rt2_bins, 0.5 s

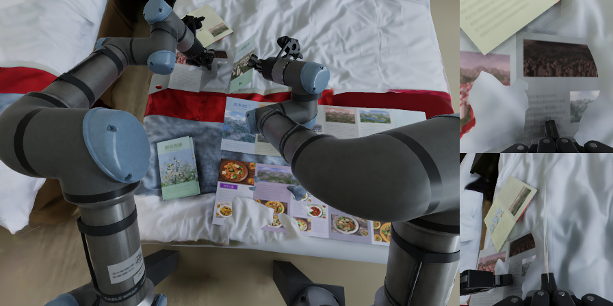R 806 -68 81, 60 57 -57, 0 -71 -70, 2. L 843 103 15, 17 -34 -92, 0 -94 35, 0. Camera 256 -61 738, 29 6 -96, 8 -100 -4

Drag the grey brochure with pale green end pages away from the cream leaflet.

0 128 128 128 128 127 129 255 128 128 128 128 128 128 255
